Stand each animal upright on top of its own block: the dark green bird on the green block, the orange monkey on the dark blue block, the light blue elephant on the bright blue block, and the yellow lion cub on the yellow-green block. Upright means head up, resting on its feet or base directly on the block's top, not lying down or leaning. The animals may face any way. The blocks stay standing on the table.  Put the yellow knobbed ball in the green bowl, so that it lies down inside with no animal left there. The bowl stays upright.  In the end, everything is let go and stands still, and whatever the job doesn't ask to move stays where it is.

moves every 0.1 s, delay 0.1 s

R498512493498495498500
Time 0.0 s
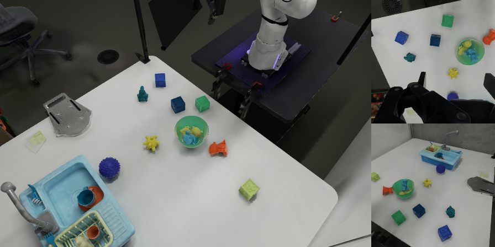C556 R515623438486599497555506417088e624553507

R495524486497491496500
R493536478495488495500
R491542473494487494500
R490544471494487493500
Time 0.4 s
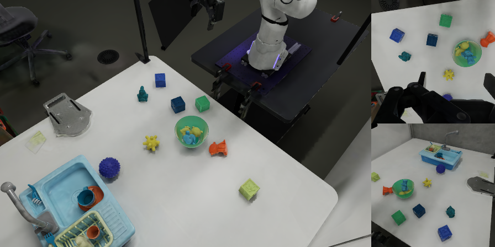C556 R514629435489599495561503421088e620551506

R490543470494488494500
R489542470494489494500
R489542470494489495500
R489542471495490495500
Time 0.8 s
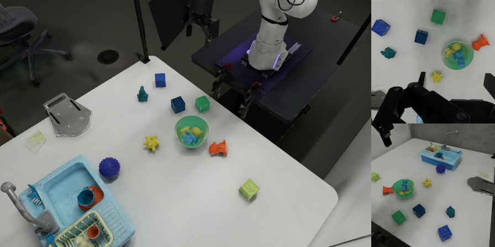C556 R511642427495599490570496429088e610548501

R489542471495490495500
R489542471495491495500
R488541470495491495500
R486540470495491496500
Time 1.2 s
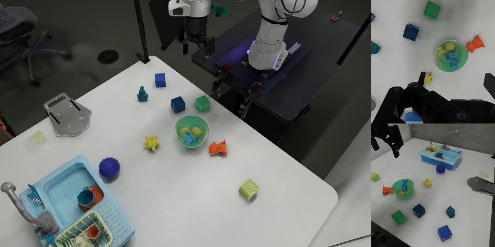C556 R510655420501599486576490436088e599546494

R484539470496491496500
R483539469496491496500
R483540469496491496500
R482541469496491497500
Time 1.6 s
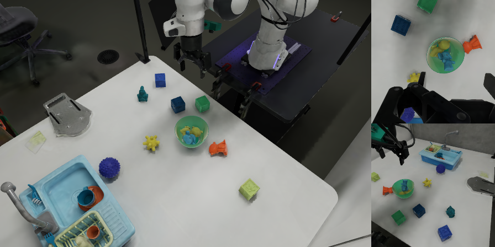C556 R508667412507598483581484443088e589546484

R482542469496491497460
R482542469496491497460
R482542469496491497462
R482543469496490497471
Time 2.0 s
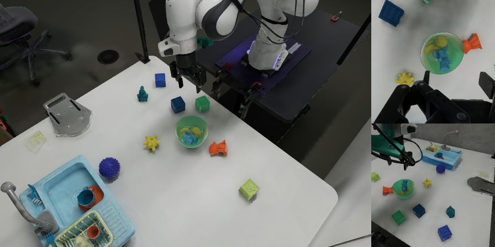C556 R505680405513597480585479451072e579549472

R483544469495490497480
R484544468495490497489
R485545469495490496500
R485545470495490496500
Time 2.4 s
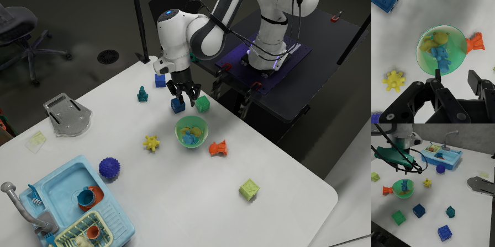C556 R503692398519596479588474460047e569555460

R486542472495490496500
R488532477495492497500
R491526480495492496500
R493521482495493496500
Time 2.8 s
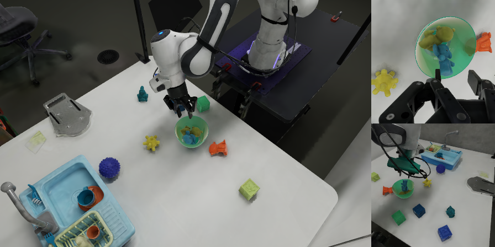C556 R501705393524595479590470469047e560562452

R495517484495493496500
R496514486495494496500
R497511487495495496500
R498509488495496496500
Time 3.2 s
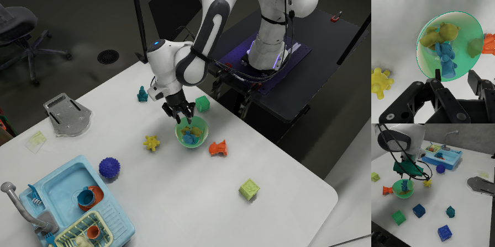C556 R501711390527594478591468476047e556567449

R498507489496496497500
R498507489496496497500
R498507489496496497500
R498505490496497497500
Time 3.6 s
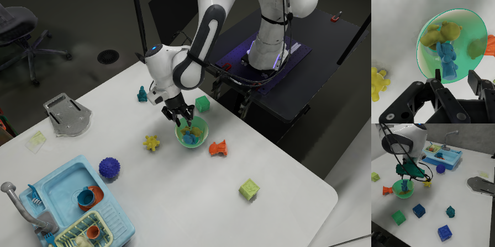C556 R501714389530593478592466480047e553570447

R498503491496498497500
R498500492497499498500
R498498493497499498500
R498497493497500498500
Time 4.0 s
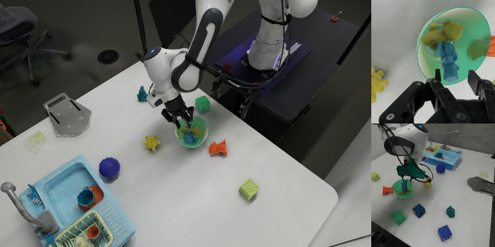C556 R501716388531592478592465482047e552571447

R499496493497500498500
R499497495
R499498497
hold
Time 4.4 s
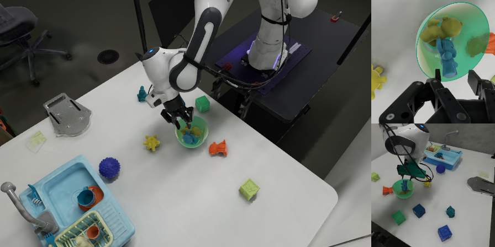C556 R500715387532591476591463483047e551572447

hold
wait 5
R504511496500499501500
R508522493
R510530491
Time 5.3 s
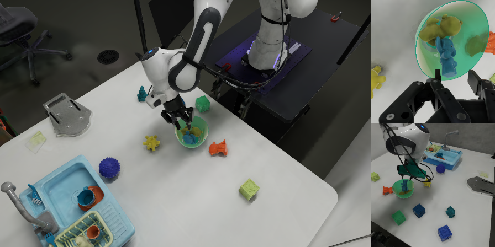C556 R501716386533591475591462483047e551573446

R508533491
R504529492500500503500
R501523494500500503500
R499516495500500503500
